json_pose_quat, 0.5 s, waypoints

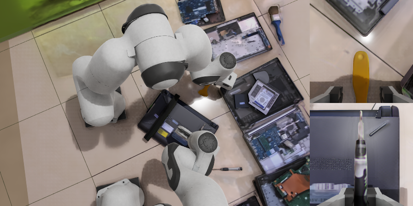R 350 -34 73, 0 0 -100, 67 -74 0, 15. L 511 239 40, 0 -2 -100, 78 -63 1, 45. Camera 178 21 1123, 3 15 -99, 98 -22 0
{"right": {"position": [0.350, -0.034, 0.073], "rotation": [0.000, 0.932, 0.362, -0.002], "gripper": 0.015}, "left": {"position": [0.511, 0.239, 0.040], "rotation": [0.009, 0.903, 0.429, -0.003], "gripper": 0.045}}

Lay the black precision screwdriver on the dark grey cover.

{"right": {"position": [0.350, -0.033, 0.073], "gripper": 0.000}, "left": {"position": [0.513, 0.244, 0.040], "rotation": [0.002, 0.904, 0.427, 0.000], "gripper": 0.046}}
